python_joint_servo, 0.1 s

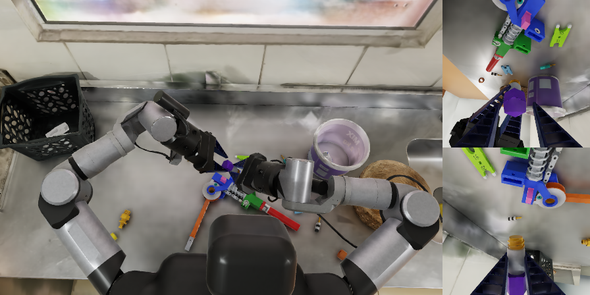R joints -87 -71 61 -135 107 -57 -65, 367 -11 191, 40 45 -80, -89 42 -21, 21. L joints -95 67 -70 -94 132 66 -46, 375 18 220, -10 -60 -79, 99 -2 -11, 45. Camera 7 32 1181, 40 0 -92, 3 -100 1
right.servo_j([-1.519, -1.246, 1.071, -2.348, 1.875, -0.996, -1.141])
right.gripper.move(0.021)
left.servo_j([-1.656, 1.169, -1.216, -1.634, 2.310, 1.156, -0.805])
left.gripper.move(0.045)

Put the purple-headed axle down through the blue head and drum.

right.gripper.move(0.000)
left.servo_j([-1.650, 1.152, -1.226, -1.642, 2.299, 1.137, -0.812])
left.gripper.move(0.046)
